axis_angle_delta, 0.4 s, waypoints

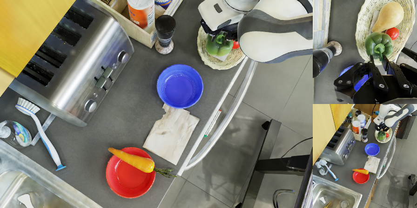R 488 -160 128, 2 0 -100, -100 -9 -2, 26. Camera 518 231 843, 8 -20 -98, -93 -38 0

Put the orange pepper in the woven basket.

position: 1.4 12.5 3.0; rotation: 0.02 0.02 -1.00 28.7; gripper: 3.6
